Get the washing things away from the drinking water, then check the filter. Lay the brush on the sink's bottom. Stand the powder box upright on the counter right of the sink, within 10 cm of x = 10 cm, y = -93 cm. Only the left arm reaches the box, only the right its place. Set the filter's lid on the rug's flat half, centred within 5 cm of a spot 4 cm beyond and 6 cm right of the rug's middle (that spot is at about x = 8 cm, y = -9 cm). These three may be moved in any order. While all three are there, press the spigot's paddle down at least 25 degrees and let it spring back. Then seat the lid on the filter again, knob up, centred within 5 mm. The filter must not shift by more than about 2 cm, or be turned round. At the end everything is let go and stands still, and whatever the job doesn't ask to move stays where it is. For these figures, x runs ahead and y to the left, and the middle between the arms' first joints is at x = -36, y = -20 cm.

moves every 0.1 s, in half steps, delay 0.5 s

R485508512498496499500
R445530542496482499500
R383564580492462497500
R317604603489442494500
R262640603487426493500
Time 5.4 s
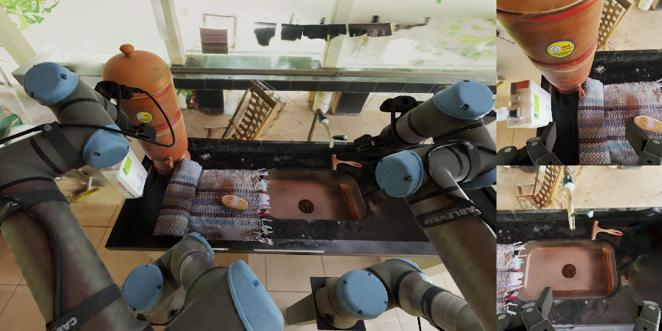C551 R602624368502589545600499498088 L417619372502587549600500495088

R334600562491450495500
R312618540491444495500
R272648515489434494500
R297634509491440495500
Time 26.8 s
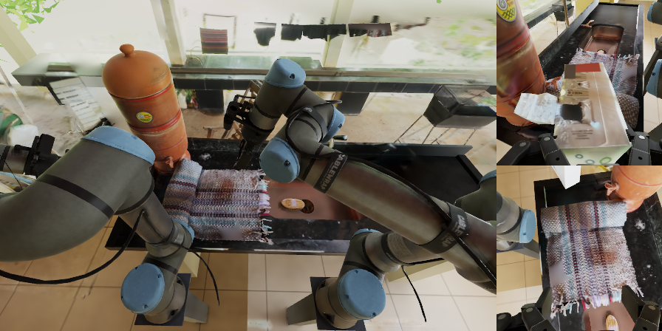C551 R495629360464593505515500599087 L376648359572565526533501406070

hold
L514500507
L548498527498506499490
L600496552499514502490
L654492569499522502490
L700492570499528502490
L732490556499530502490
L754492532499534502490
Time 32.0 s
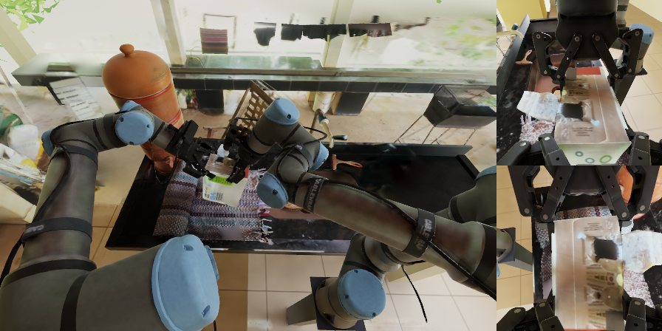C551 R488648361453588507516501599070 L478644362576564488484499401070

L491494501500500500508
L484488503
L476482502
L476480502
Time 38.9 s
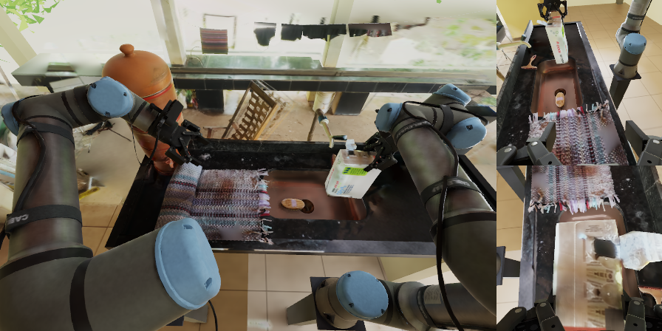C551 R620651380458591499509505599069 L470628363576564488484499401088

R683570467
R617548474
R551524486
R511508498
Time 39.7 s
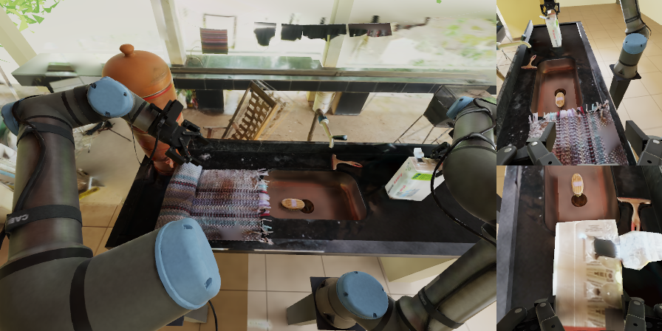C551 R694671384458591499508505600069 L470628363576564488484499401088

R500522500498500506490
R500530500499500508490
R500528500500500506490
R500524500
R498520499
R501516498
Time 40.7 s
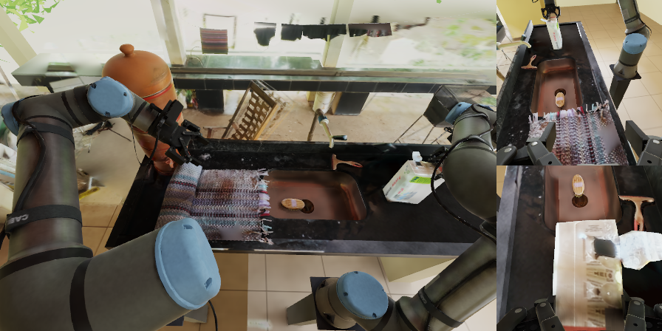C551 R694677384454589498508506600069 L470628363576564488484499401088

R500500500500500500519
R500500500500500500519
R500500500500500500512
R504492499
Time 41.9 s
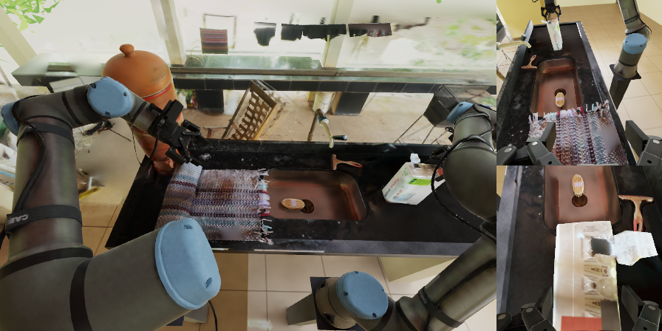C551 R696675384454589498508506600087 L470628363576564488484499401088

R507474498
R506474500
R504474499
R504474499
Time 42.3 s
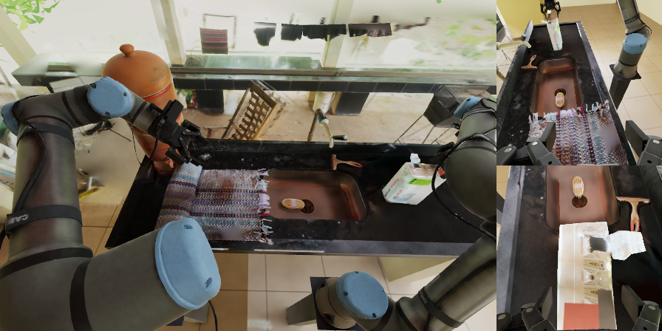C551 R698671384454589498508506600087 L470628363576564488484499401088

R503474499
R504472499
R504472499
R504474499
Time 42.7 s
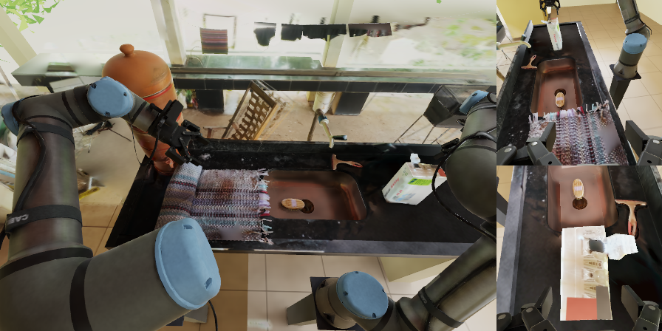C551 R699665385454589498508506600087 L470628363576564488484499401088

R503474499
R503486499
R503496499
hold
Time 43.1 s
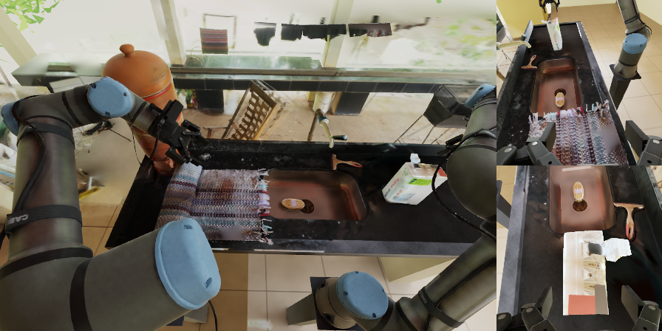C551 R699660384454589498508506600087 L470628363576564488484499401088

hold
hold
hold
hold
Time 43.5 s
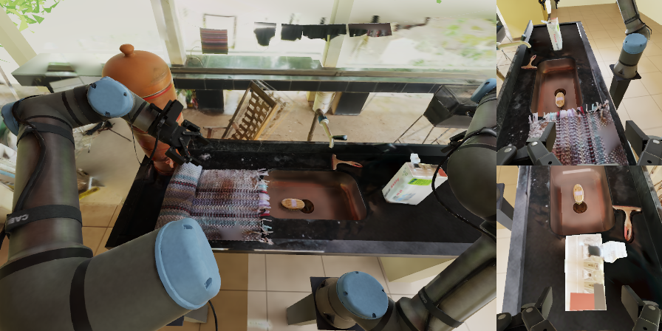C551 R700656384454589498508506600087 L470628363576564488484499401088

hold
L498494506
L489482519499492504500
L476462538497482508500
L461442556496470511500
L448424569496464511500
L439410576493456513500
L434398579494452511500
L432388580494446511500
L428380577495444507500
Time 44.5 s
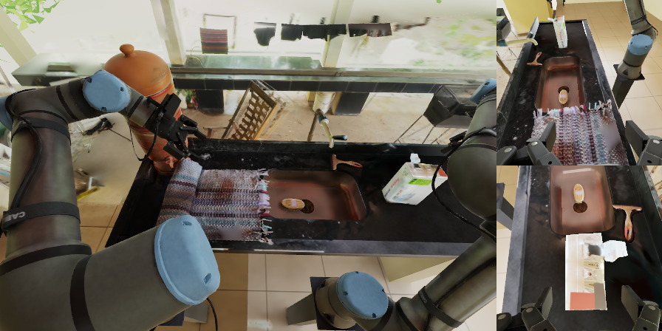C551 R700656384454589498508506600087 L468623367574566492491498400088

L431378569496444505500
L434380561497448503500
L440388551499450502500
L447400541500456500500
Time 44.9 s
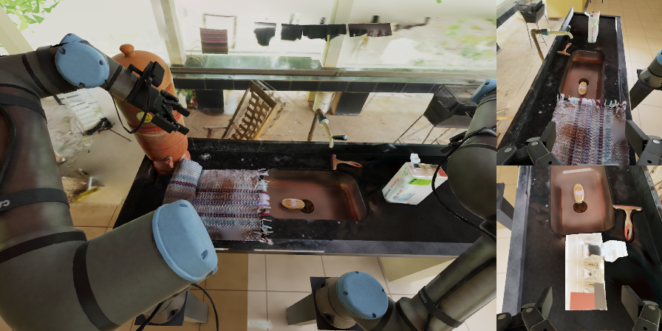C551 R700656384454589498508506600087 L457607380569572510519494402088

L457414532501462498500
L469432523501472498500
L480460514501482498500
L489482507502494501500
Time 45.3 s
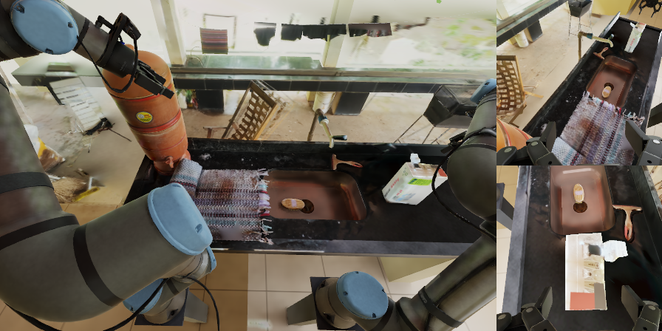C551 R700656384454589498508506600087 L443582394558574532555493417088

L496496505
hold
hold
hold
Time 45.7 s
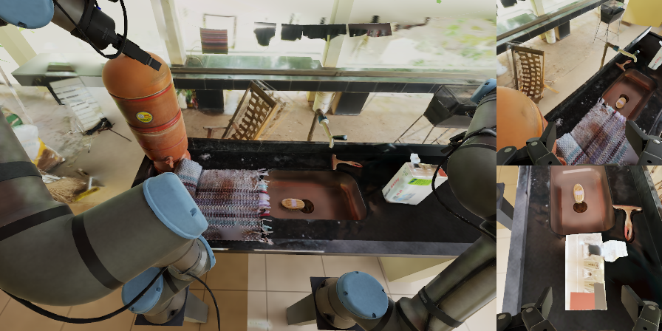C551 R700656384454589498508506600087 L438570398552574543569493428088

L497502503498498499500
L491504507496494501500
L479508516492488504500
L470510525489482507500
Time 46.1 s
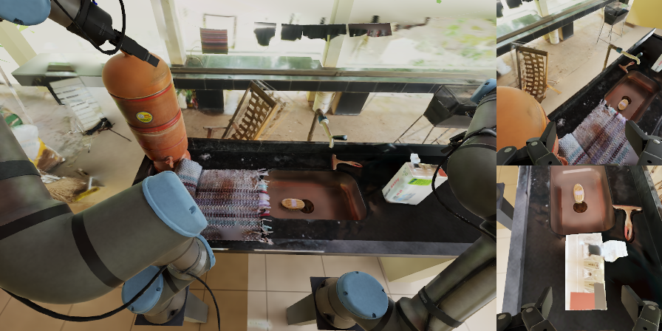C551 R700656384454589498508506600087 L437569398551574544570493429088

L458512534487474508500
L452512540486468510500
L445512548487464512500
L440510555487460512500
L436506560490454511500
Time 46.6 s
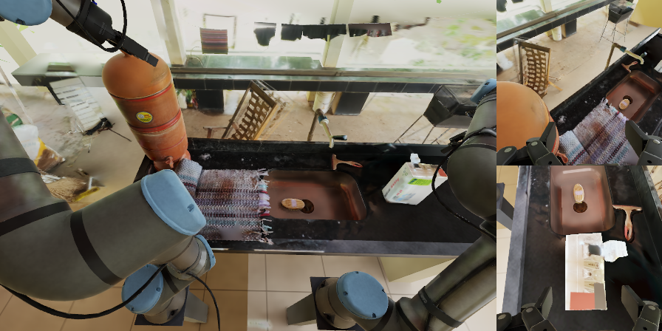C551 R700656384454589498508506600087 L434570400548576544574492433088

L435502564495450509500
L437498565499450508500
L441492564502452507500
L446488562504452508500
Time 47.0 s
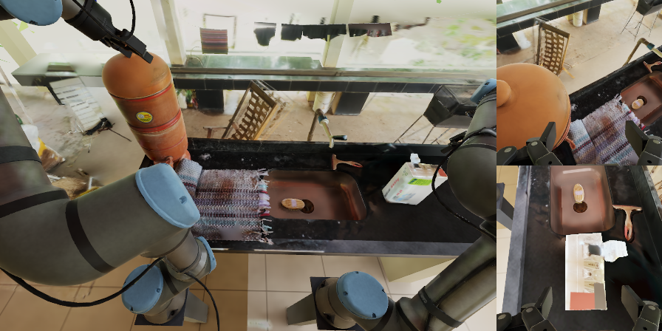C551 R700656384454589498508506600087 L425572408534582545586492450088

L450486557506456506500
L457486550509460505500
L466486543508468503500
L476488532508476501500
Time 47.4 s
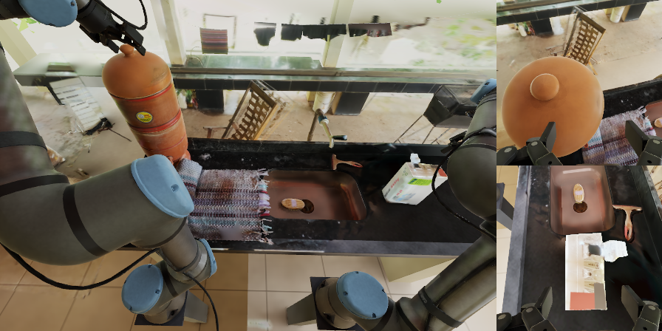C551 R700656384454589498508506600087 L413573419514585550598496479088

L486492521504486499500
L495496509503494499500
hold
hold
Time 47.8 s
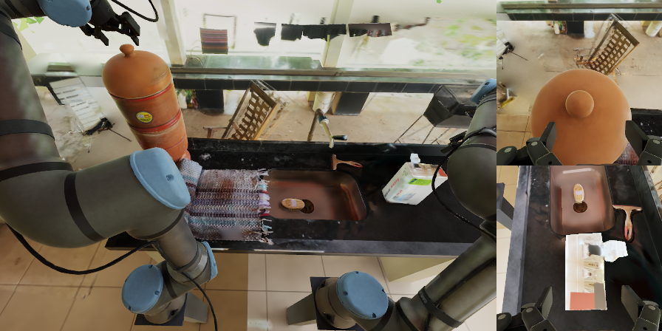C551 R700656384454589498508506600087 L405570429496584555600500507088

hold
hold
L499510504500500500490
L499520508499500502490
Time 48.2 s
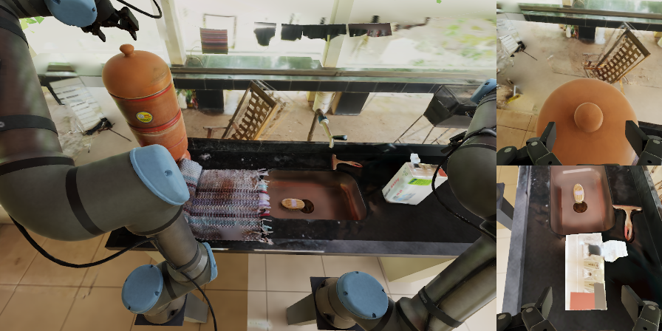C551 R700656384454589498508506600087 L402569432492582556599500515088

L497528514501500503483
L500524513501500503492
L498526512502500501493
L500524513
L497526514
L499520515
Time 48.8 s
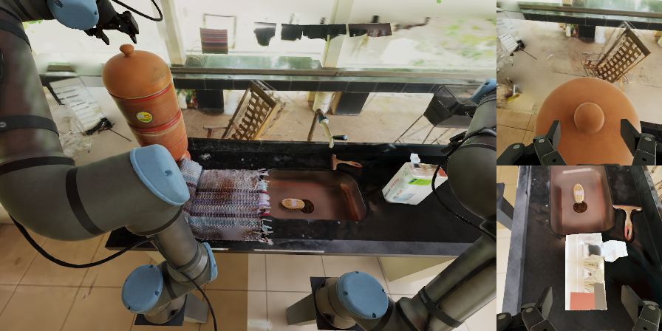C551 R700656384454589498508506600087 L402572433491582556599500515078

L499516510
L499514510
L498516512
L499512510
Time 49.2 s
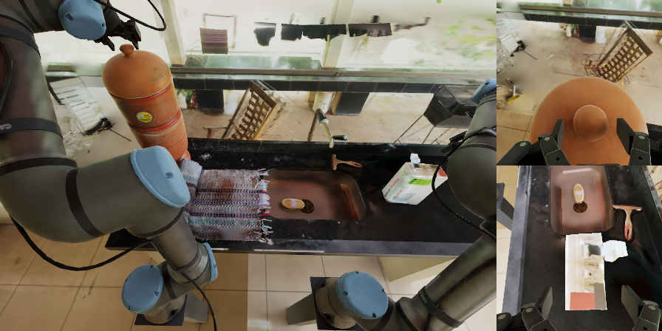C551 R700656384454589498508506600087 L402576436491582556599500515070

L500506506500500500460
L500500500500500500460
L500500500500500500460
L500500500500500500460
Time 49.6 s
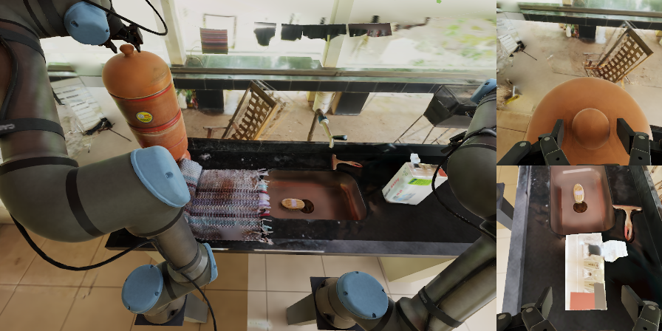C551 R700656384454589498508506600087 L401579437491582557599500515070

L500500500500500500460
L500500500500500500460
L500500500500500500460
hold
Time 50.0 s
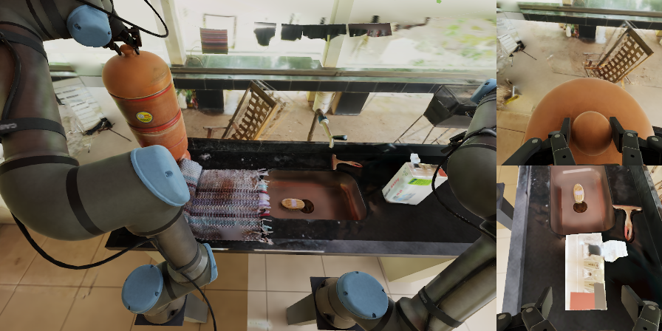C551 R700656384454589498508506600087 L401581438491582557599500515044

hold
hold
hold
L500492500
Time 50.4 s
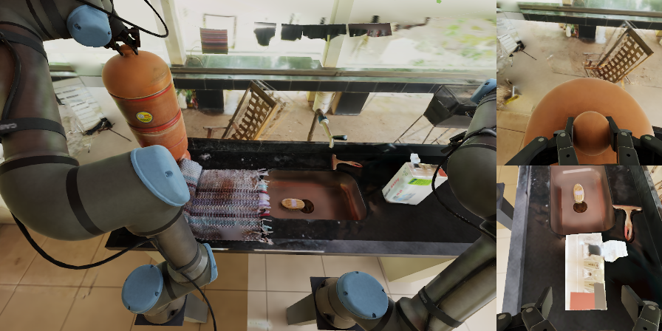C551 R700656384454589498508506600087 L401581438491582557599500515044

L500484500
L500476500
L500472500
L500472500
L500472500
L500474500
L500474500
L500482500
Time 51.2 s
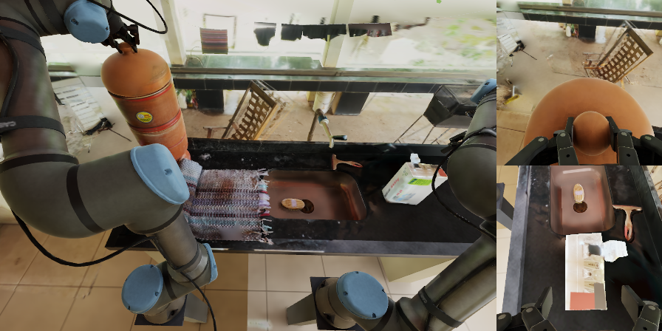C551 R700656384454589498508506600087 L401578438491582556599500515044

L500490500
hold
hold
hold
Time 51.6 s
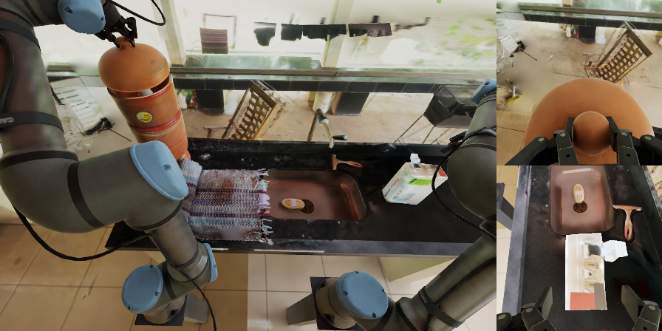C551 R700656384454589498508506600087 L401574438491582556599500515044

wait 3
L511498498500498500490
L543500487498494499490
L587500471496488499490
L625498451494484498490
L647498431494480498490
L657494415494478498490
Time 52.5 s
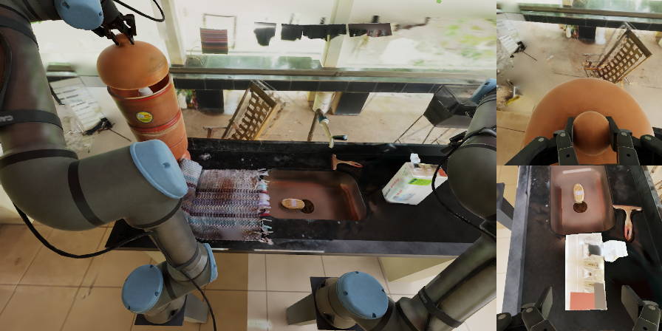C551 R700656384454589498508506600087 L401572438491582556599500516044

L653494401498476499490
L640490397501476503490
L619490396503478503490
L595488406505482504490
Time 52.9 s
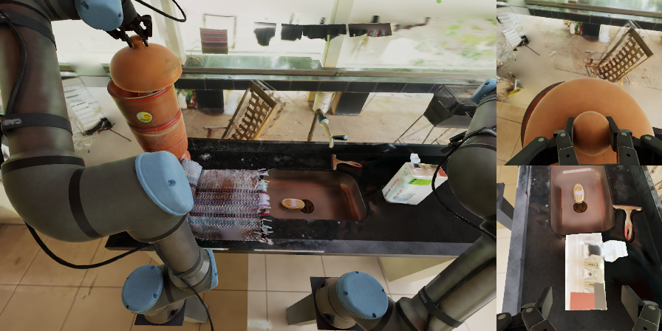C551 R700656384454589498508506600087 L417572433487583554597500523044

L567490424506486502490
L541494451504490501490
L517498476
L505500493
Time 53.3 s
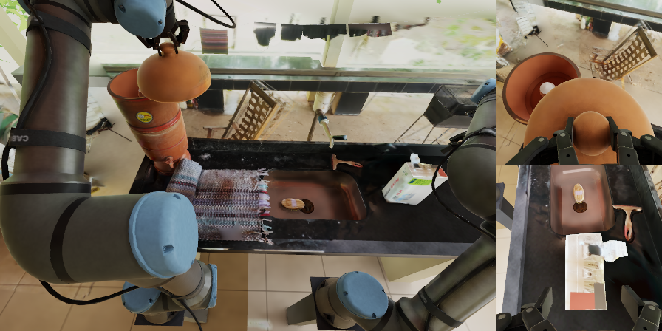C551 R700656384454589498508506600087 L444571416480584551593500537044

hold
hold
hold
hold
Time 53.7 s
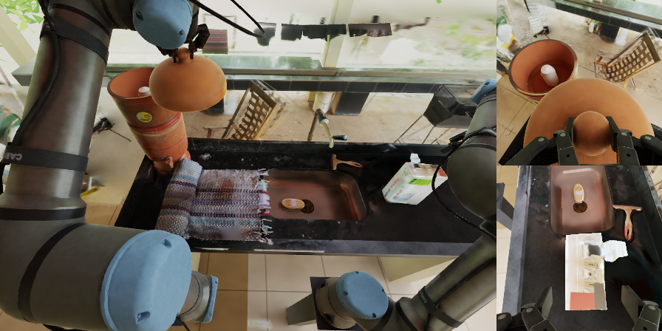C551 R700656384454589498508506600087 L456569404474582551589500545044

L501510503
L509532516
L522566533
L534602548
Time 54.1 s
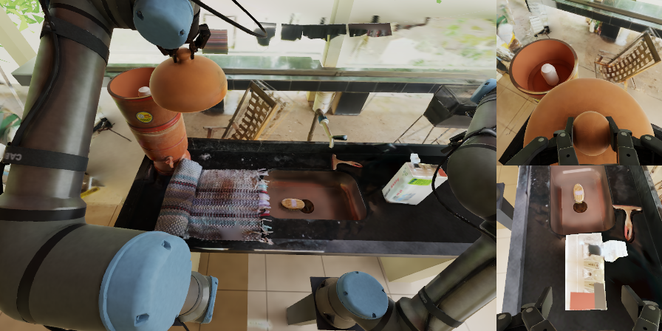C551 R700656384454589498508506600087 L456568403474582551589500545044

L544638556
L552666552
L557694541500498500490
L560714523
L558726504
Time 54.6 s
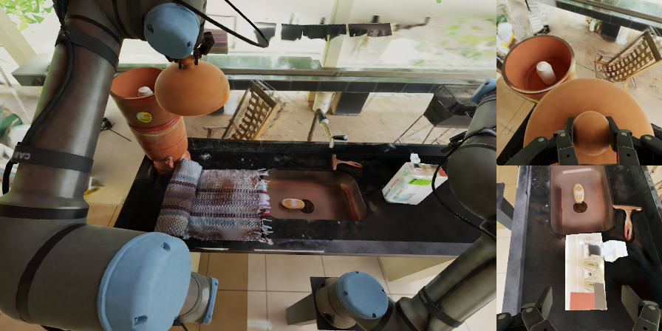C551 R700656384454589498508506600087 L459576407474582551589500545044

L556732479500498500490
L548728455
L538716435
L527700418500498500490
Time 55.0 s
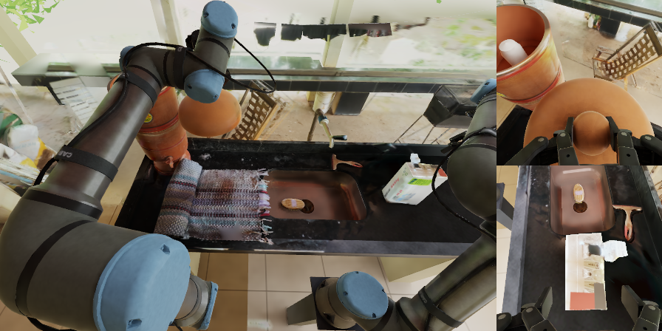C551 R700656384454589498508506600087 L469613416473582550589500546044

L517676410
L508646410
L501614420
L497584435502498501490
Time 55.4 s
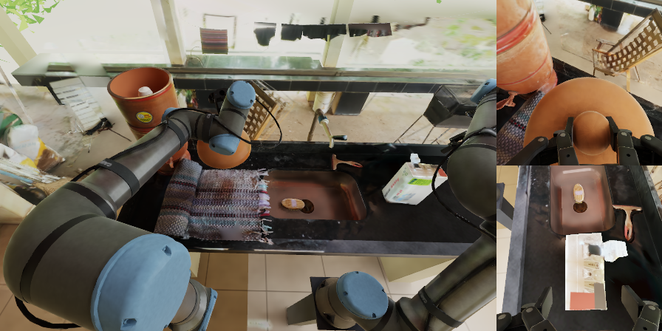C551 R700656384454589498508506600087 L479654409473582550588501547044

L497550461
L500520483
L499504497
hold
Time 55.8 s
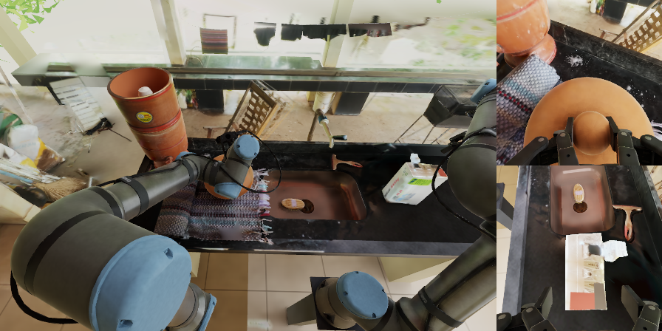C551 R700656384454589498508506600087 L481683392473582550588501547044

hold
hold
hold
L500508500
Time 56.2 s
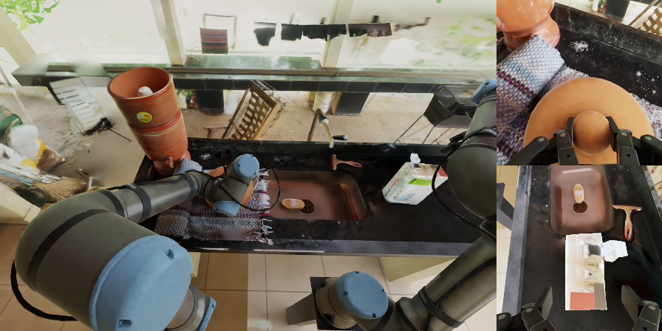C551 R700656384454589498508506600087 L480689387472582550588501548044

L500518500
L500524500
L500526500
L500520500
L500518500
L500512500
L500514500
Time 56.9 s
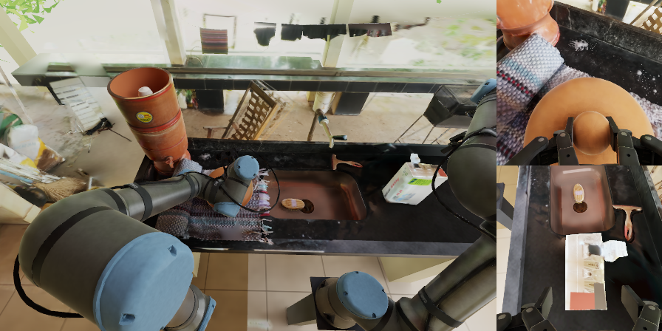C551 R700656384454589498508506600087 L480691387472582550588501548044

L500508500
L500504500
L501504498498500499526
L501504498498500499526
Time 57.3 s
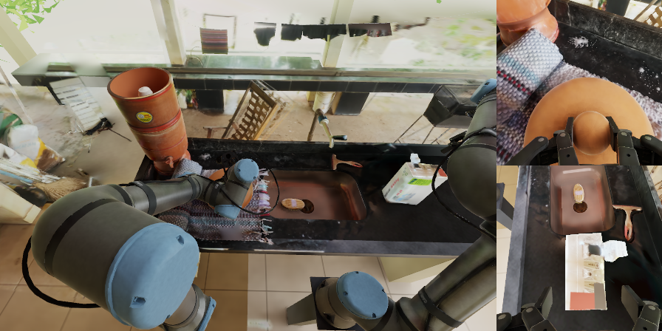C551 R700656384454589498508506600087 L480695387472582550588501548044

L501504498498500499526
L499502497500500500521
L501492496500500500507
L501480496
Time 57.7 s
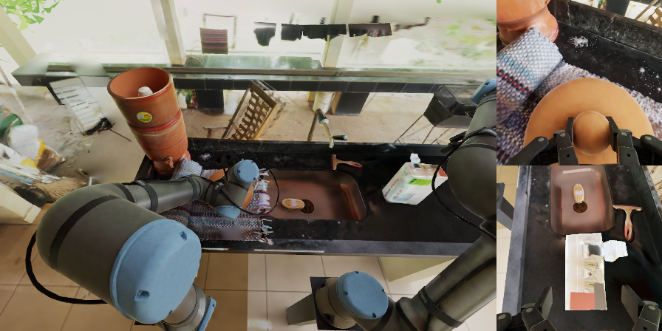C551 R700656384454589498508506600087 L480695388472582551588500548044

L503470497
L504468495
L504468495
L504466495
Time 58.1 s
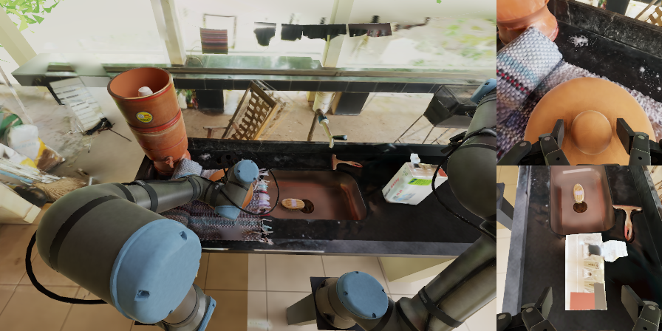C551 R700656384454589498508506600087 L480696388472582550588500548070

L503468497
L504468495
L503480497
L503490499
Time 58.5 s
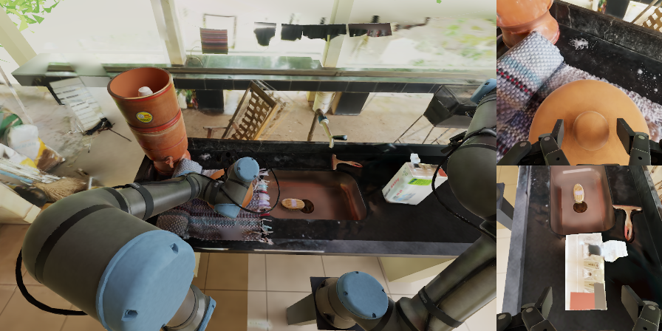C551 R700656384454589498508506600087 L481690387472582550588500548070

hold
hold
L492498504
L466492511499502497500
